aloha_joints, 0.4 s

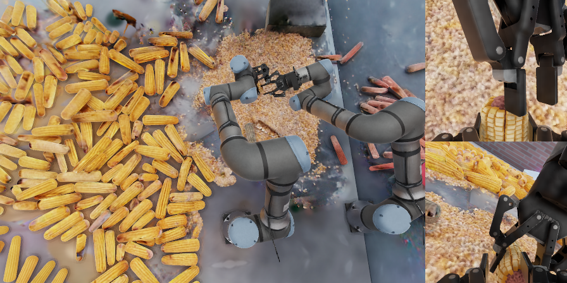R joints -66 -144 -80 -11 154 -83, 664 107 111, -13 93 -35, 82 30 48, 42. L joints -84 -123 -89 -58 66 -271, 686 135 76, 5 -41 -91, -99 -12 0, 51. Camera 124 416 1240, 25 -2 -97, -8 -100 0
[-1.464, -2.142, -1.553, -1.017, 1.146, -4.729, 0.59, -1.153, -2.512, -1.395, -0.187, 2.696, -1.448, 0.48]

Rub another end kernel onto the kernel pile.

[-1.464, -2.142, -1.553, -1.017, 1.145, -4.729, 0.12, -1.148, -2.504, -1.431, -0.153, 2.690, -1.440, 0.47]
